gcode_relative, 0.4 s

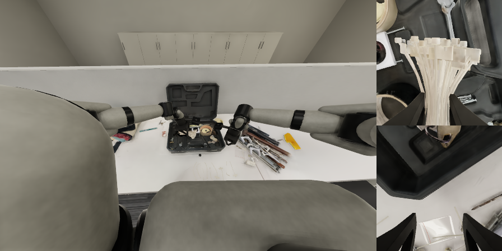R 451 -195 83, 8 -3 -100, 84 -54 8, 45. L 507 63 105, 0 -34 -94, -97 22 -8, 22. Base. Camera 66 61 607, 71 -1 -71, -1 -100 0

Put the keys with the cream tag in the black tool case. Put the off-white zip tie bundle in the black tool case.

T1 G91 G1 X-43.0 Y-38.9 Z-3.9 A-1.1 B-1.3 C3.6 S46.1
T2 G91 G1 X13.7 Y-30.1 Z-6.1 A0.0 B0.0 C0.0 S0.0
